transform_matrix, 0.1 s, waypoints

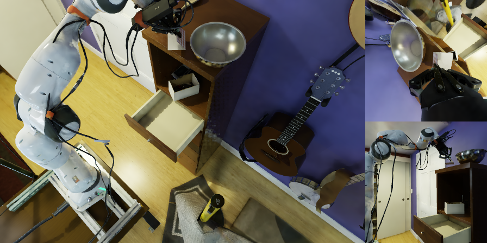R 601 -61 666, 36 -41 -84, -59 60 -54, 0. Camera 116 -532 1284, 33 31 -89, 68 -73 0
matrix: -0.726 -0.588 0.358 0.601 -0.688 0.601 -0.408 -0.061 0.024 -0.542 -0.840 0.666; gripper: 0.000

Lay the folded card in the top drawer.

matrix: -0.723 -0.599 0.344 0.594 -0.689 0.591 -0.419 -0.064 0.048 -0.540 -0.840 0.668
